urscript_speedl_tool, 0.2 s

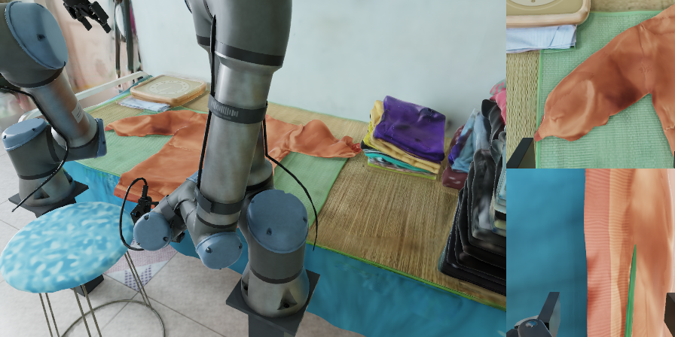R -191 623 745, 2 53 85, 17 -84 52, 71. L -521 216 1206, 23 87 43, 88 0 -48, 88. Camera 638, 0 54 84, 100 0 0

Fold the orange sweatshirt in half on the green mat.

speedl(in_tool([-0.005, 0.012, 0.026, -0.05, 0.00, -0.01]), a=5) # right
rq_move(51) # right
speedl(in_tool([0.000, 0.000, 0.000, 0.00, 0.00, 0.00]), a=5) # left
rq_move(0) # left
